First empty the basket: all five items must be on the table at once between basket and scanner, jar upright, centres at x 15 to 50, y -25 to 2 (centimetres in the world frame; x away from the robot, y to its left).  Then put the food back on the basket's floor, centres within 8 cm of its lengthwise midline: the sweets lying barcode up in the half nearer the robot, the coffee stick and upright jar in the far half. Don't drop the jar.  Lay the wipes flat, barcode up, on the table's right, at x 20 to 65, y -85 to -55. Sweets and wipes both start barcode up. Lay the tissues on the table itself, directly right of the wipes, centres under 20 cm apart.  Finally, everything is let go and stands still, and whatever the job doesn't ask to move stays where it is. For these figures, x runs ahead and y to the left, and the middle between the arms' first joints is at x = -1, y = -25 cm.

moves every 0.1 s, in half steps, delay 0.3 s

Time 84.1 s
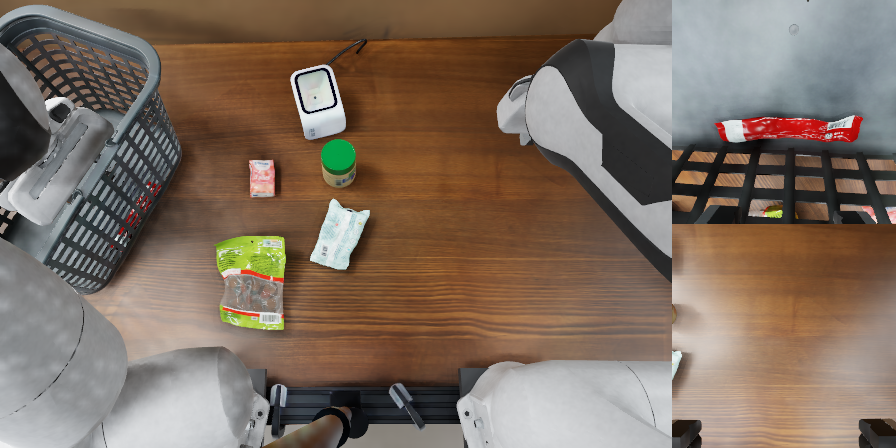C570 R577640335498600500600502500078e577554220 L401689337549584476539503592044e434559289

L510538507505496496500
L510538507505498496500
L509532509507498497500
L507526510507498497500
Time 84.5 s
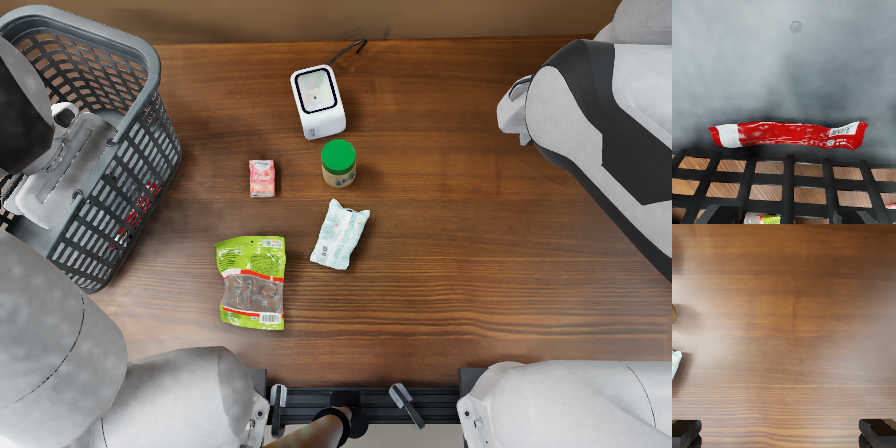C570 R577640335498600500600502500078e577554220 L402693337550584477538503593044e433560291

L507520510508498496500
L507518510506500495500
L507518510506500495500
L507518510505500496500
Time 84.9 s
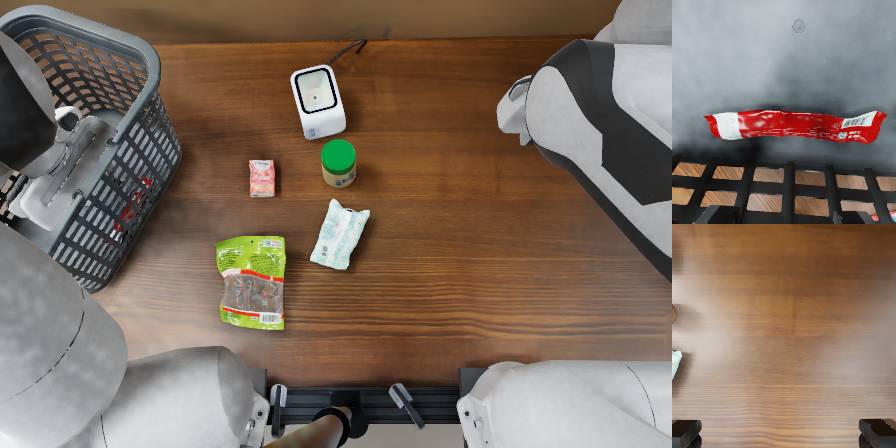C570 R577640335498600500600502500078e577554220 L402695337549584477537504593044e433561292

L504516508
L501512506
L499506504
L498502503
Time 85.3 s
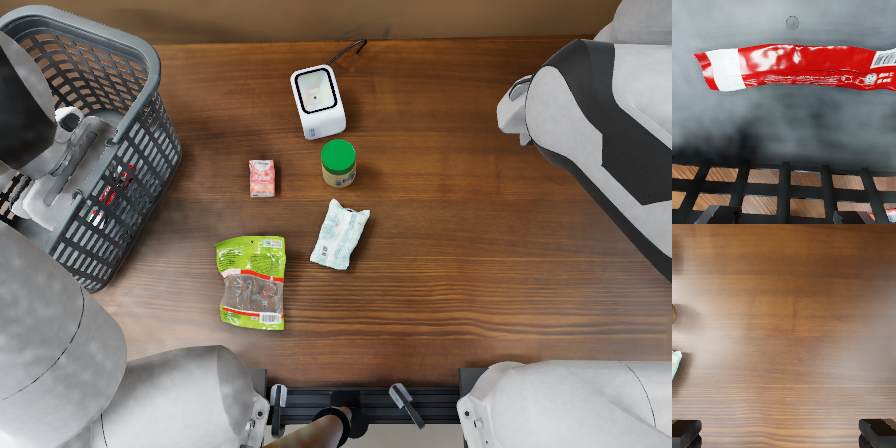C570 R577640335498600500600502500078e577554220 L403696337551584479537502593044e432561293

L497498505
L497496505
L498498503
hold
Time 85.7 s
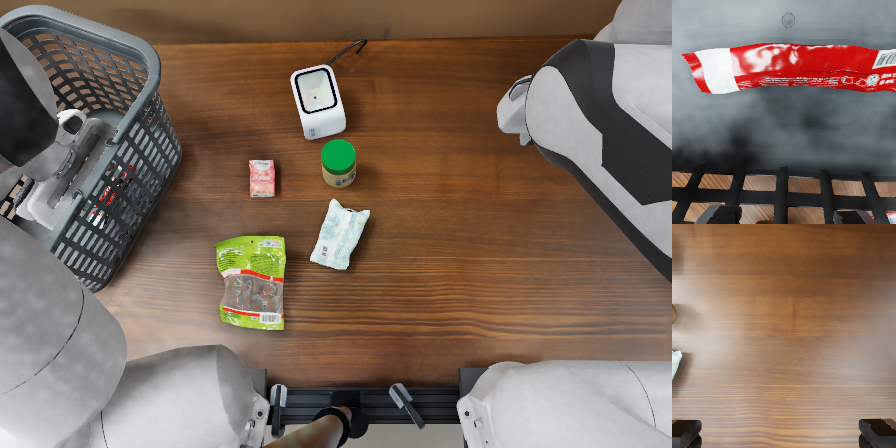C570 R577640335498600500600502500078e577554220 L403697337551583479537501593044e432562294

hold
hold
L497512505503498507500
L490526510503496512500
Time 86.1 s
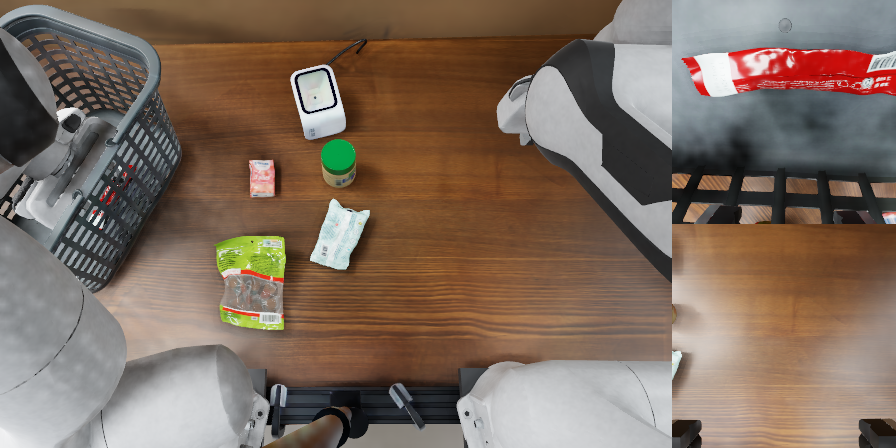C570 R577640335498600500600502500078e577554220 L403697338551584480537500593044e432562294

L483546517508494520500
L482556519509494526500
L485554514507496525500
L491548509507496522500
L495540507506496519500
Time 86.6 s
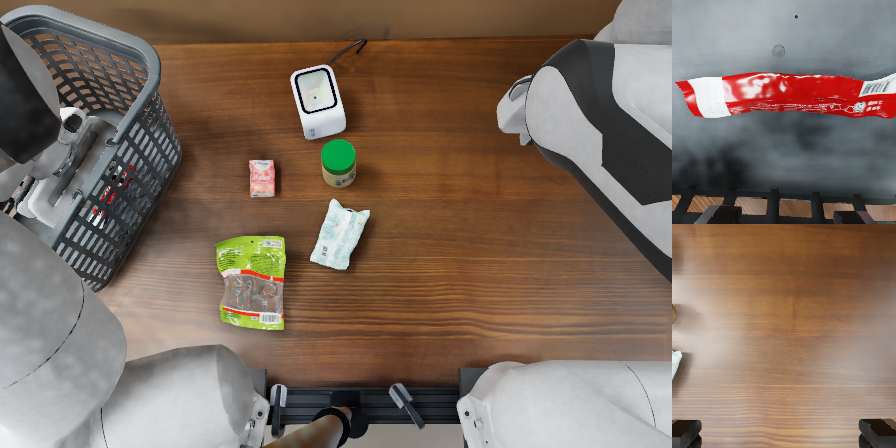C570 R577640335498600500600502500078e577554220 L400700340546587483535500594044e432563295

L498530503504498515500
L500524500503498510500
L502520497501500506500
L502518497
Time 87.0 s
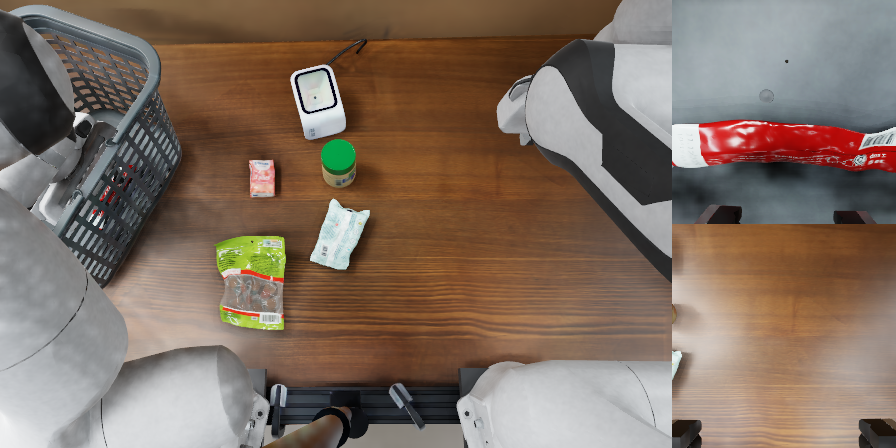C570 R577640335498600500600502500078e577554220 L398708343536592487533500594044e432567299

L502518497
L503520500
L503520500
L502516501
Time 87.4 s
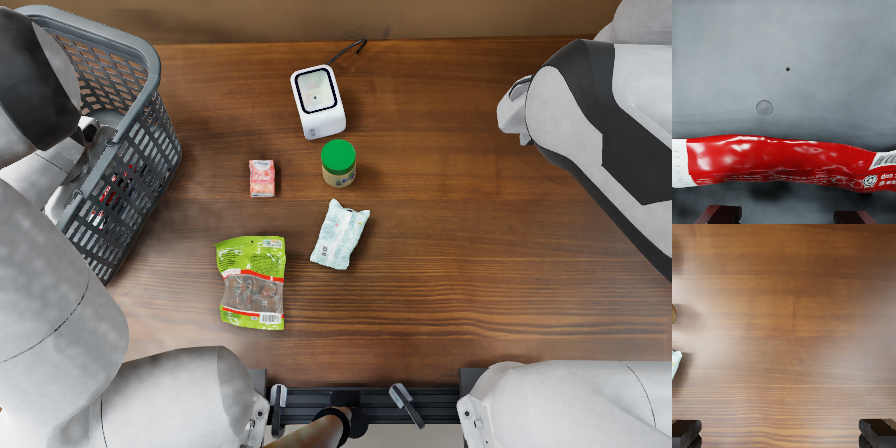C570 R577640335498600500600502500078e577554220 L398711343534593488532500595044e431568301

L499510502
L498504503
L498502503
L498500503
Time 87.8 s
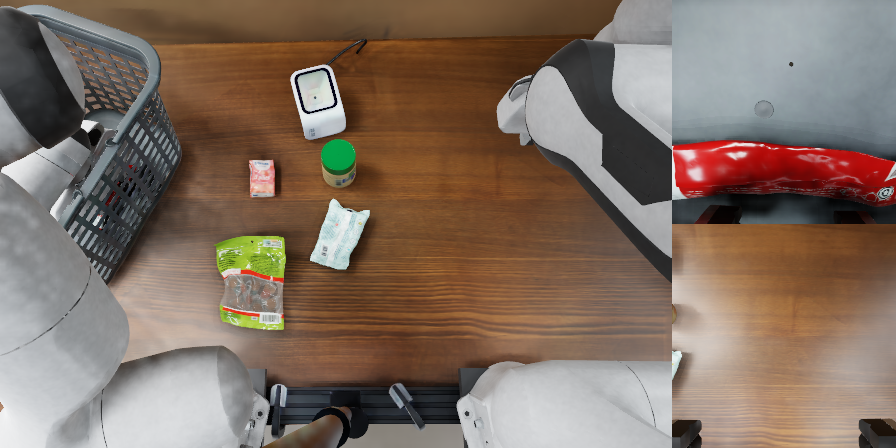C570 R577640335498600500600502500078e577554220 L398713342534593487532501595044e431569302

hold
hold
hold
hold
